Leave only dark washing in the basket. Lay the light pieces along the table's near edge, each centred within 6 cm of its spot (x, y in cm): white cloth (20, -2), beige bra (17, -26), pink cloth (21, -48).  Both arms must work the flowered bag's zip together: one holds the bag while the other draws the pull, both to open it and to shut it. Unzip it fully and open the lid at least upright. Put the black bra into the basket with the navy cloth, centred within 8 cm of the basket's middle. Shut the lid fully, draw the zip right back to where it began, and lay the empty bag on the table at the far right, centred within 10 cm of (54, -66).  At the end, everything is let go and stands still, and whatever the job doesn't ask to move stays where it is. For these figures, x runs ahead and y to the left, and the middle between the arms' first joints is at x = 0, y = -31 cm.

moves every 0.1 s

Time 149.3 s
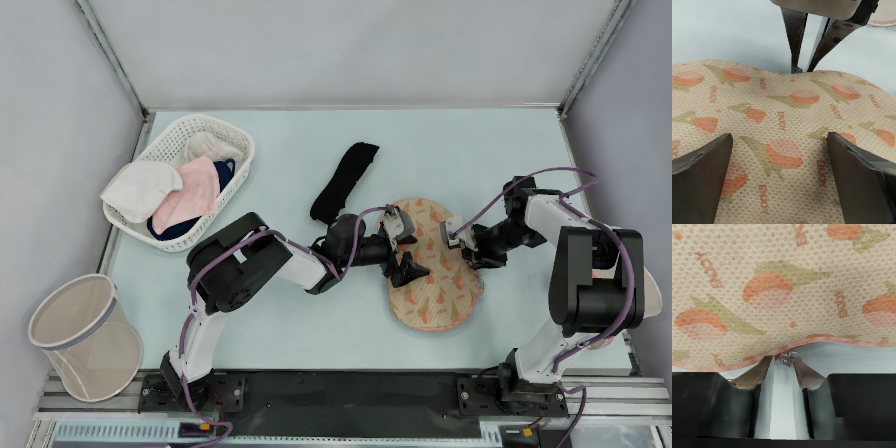C560 R565735359447585503498495600014 L539724360596517521523490403077

R507509461489510497500 L480552492490498517500
R506509461489512496500 L480552493490498517500
R505510461489514496500 L480552493490498517500
R504510461489515496500 L480552493490498517500
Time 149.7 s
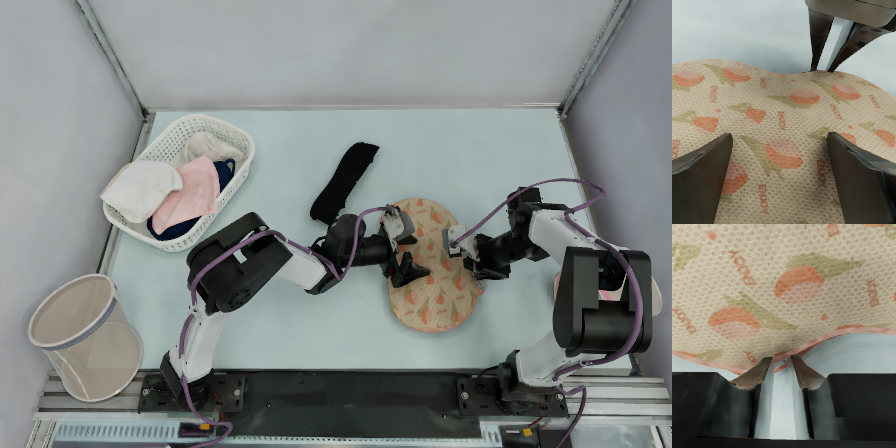C560 R566735354448585506505496600014 L539724360596517521522490403077

R502510462489517496500 L479553493490498517500
R501511462488518496500 L479553493490498517500
R499512461488520497500 L479553493490498517500
R498512463488520497500 L480552493490498517500
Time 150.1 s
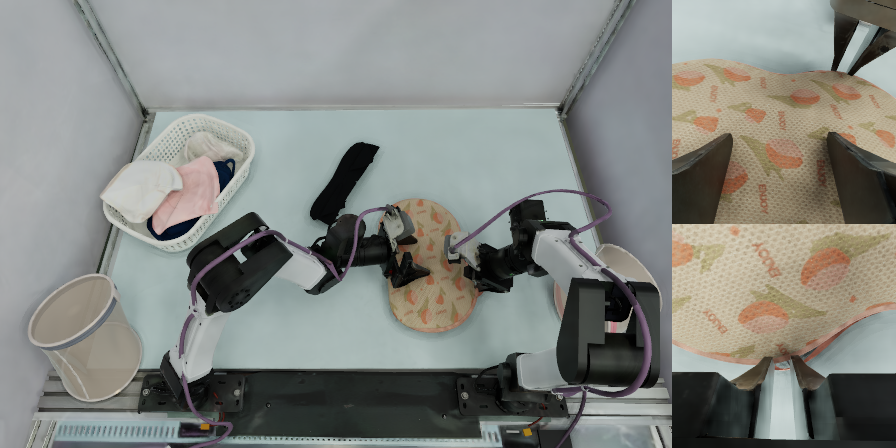C560 R567734346453587513522497598014 L539724360596517520522490403077

R496512465489520497500 L480552493490498517500
R495512467490519498500 L480552493490498517500
R495512473491514499500 L479553493490498517500
R495512476491514499500 L479553493490498517500
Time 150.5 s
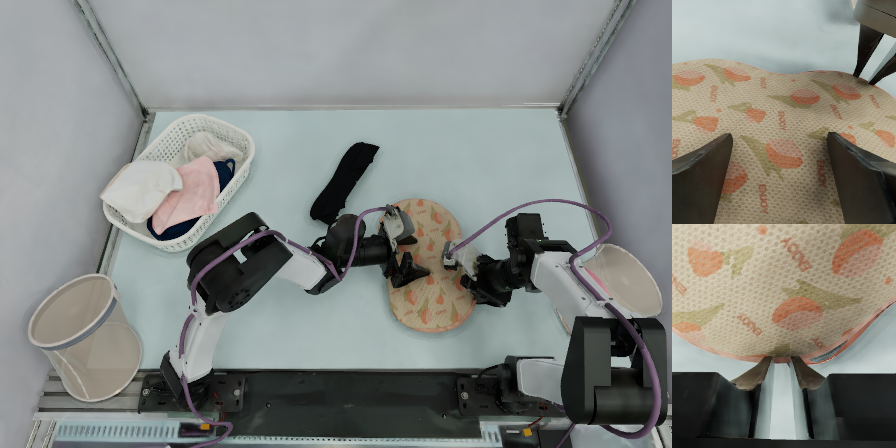C560 R566735340456588517535500594014 L539724360596517520522490403077

R496513479492514499500 L479553493490498517500
R497513480492512498500 L480552493490498517500
R496512482494512499500 L480552493490498517500
R496511485495512499500 L480552493490498517500
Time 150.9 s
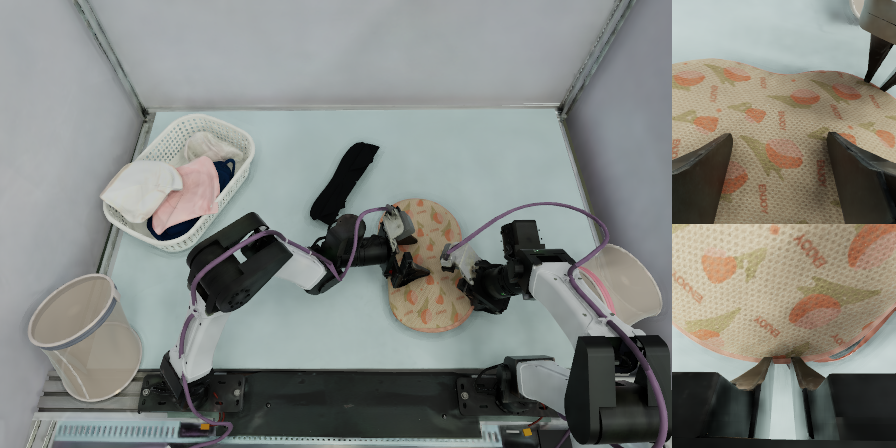C560 R565735337459589519544501590014 L539724360596517520522490403077

R496511486497513499500 L479553493490498517500
R495510487498513499500 L479553493490498517500
R495509489498512499500 L479553493490498517500
R496509492498512499500 L480552493490498517500
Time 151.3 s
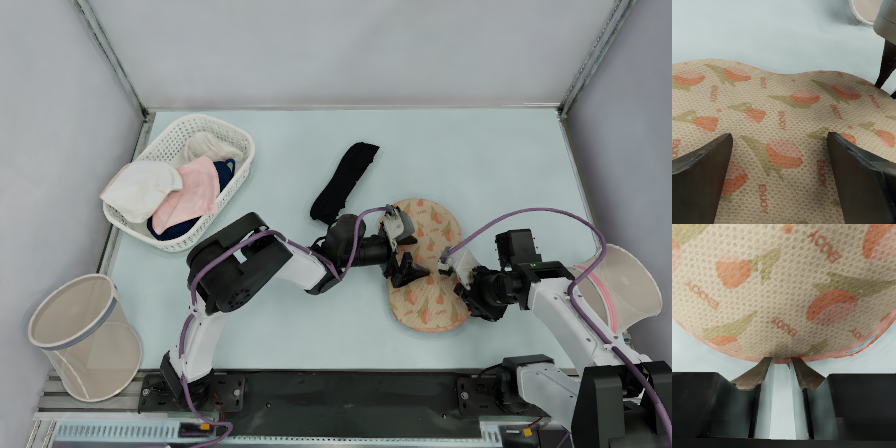C560 R563735334461589523552500586014 L539724360596517520522490403077

R498509495498510500500 L480552493490498517500
R499509497498508500500 L480552493490498517500
R500509499498505500500 L479553493490498517500
R500510499498503499500 L479553493490498517500
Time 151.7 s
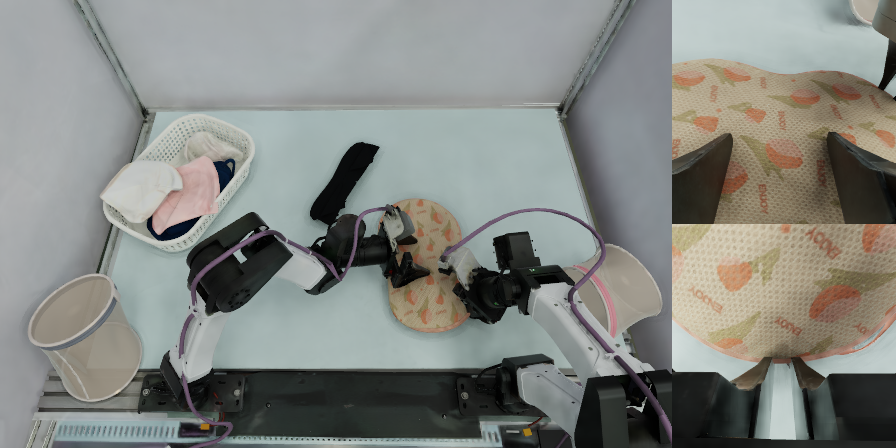C560 R563735333462589525557501582014 L539724360596517520522490403077

R500510499 L479553493490498517500
R500510499 L480552493490498517500
R500509500 L480552493490498517500
R500506501 L480552493490498517500
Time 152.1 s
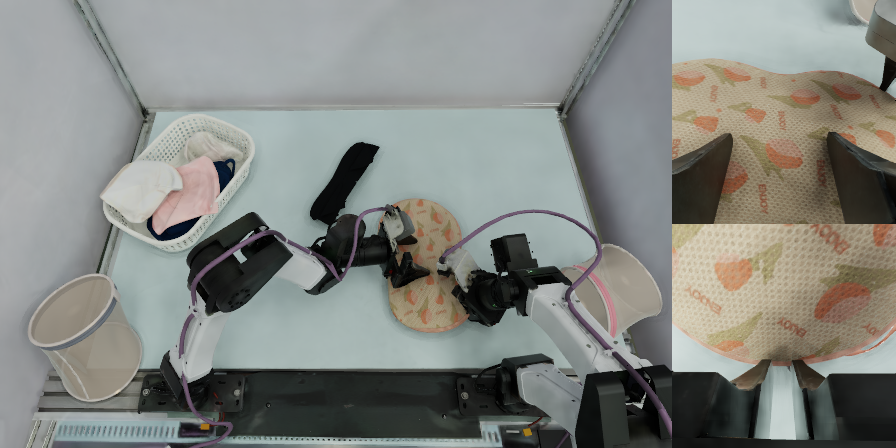C560 R563737332464590523558502582014 L539724360596517520522490403077

R500502503 L479553493490498517500
R500500504 L479553493490498517500
R500499504 L479553493490498517500
R500499504 L480552493490498517500
R500499504 L480552493490498517500
R500499504 L480552493490498517500
R500499503 L479553493490498517500
R500499503 L479553493490498517500
R500499503 L479553493490498517500
R500499503 L480552493490498517500
R500499503 L480552493490498517500
R500499503502500500495 L480552493490498517500
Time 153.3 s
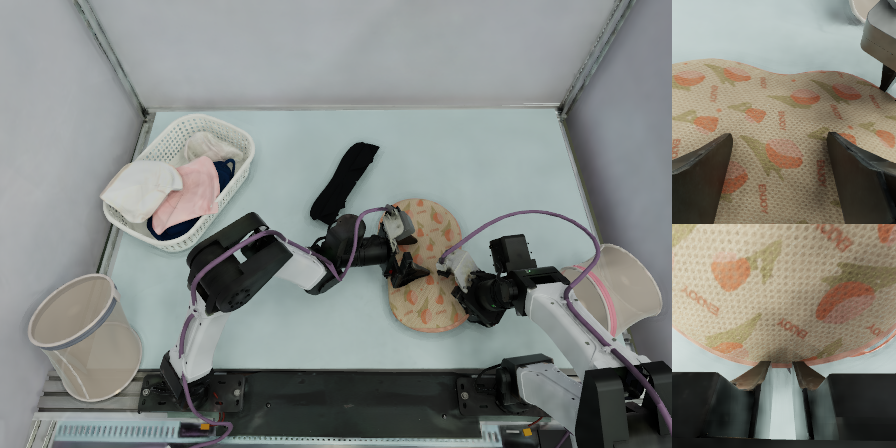C560 R563737332464590523558503581013 L539724360596517520522490403077

R500499503502500500495 L479553493490498517500
R500499503502500501495 L479553493490498517500
R500498503502500501495 L479553493490498517500
R499498503502500501495 L480552493490498517500
